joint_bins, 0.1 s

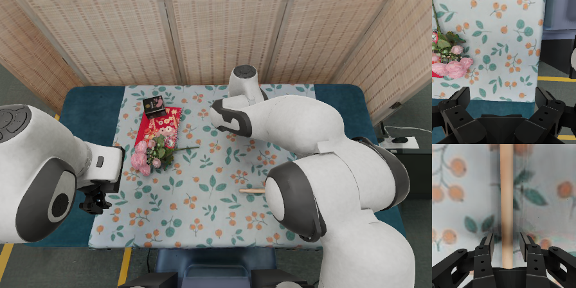R joints 6 43 6 -97 -5 139 54, 661 -111 26, -1 2 -100, -100 -9 1, 35. L joints 0 -39 -1 -152 1 112 45, 334 248 311, -1 2 -100, -100 2 1, 85. Camera 194 -26 878, 41 0 -91, -3 -100 -1

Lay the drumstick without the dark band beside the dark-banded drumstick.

129 128 127 128 129 128 128 115 128 128 128 128 128 128 128 255
